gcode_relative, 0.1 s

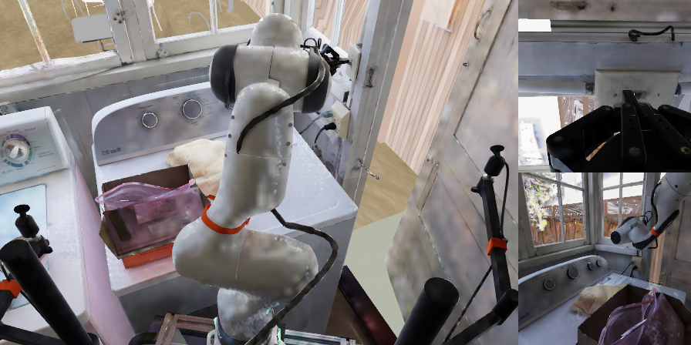R 799 -164 307, 53 -84 -4, -2 3 -100, 0. Camera -377 -92 892, 72 13 -68, 17 -99 0

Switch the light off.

G91 G1 X1.5 Y-2.5 Z0.0
